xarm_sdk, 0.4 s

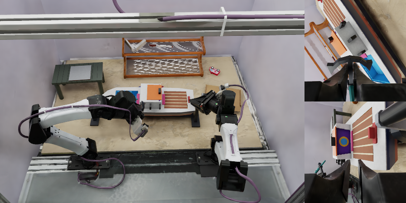R 213 -199 192, 80 55 -25, -2 -40 -92, 16. L 142 61 235, 43 -63 -65, -31 57 -76, 8. Camera -638 29 1172, 66 -2 -75, -4 -100 0
right.set_servo_cartesian([212.7, -199.3, 191.9, -105.5, -17.7, -50.6])
right.set_gripper_position(158)
left.set_servo_cartesian([141.8, 60.7, 234.7, -130.5, 3.2, -148.1])
left.set_gripper_position(80)

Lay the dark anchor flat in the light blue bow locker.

right.set_servo_cartesian([218.4, -163.5, 231.2, -103.8, -16.9, -41.4])
right.set_gripper_position(599)
left.set_servo_cartesian([152.2, 38.0, 290.8, -113.5, 4.6, -158.7])
left.set_gripper_position(0)
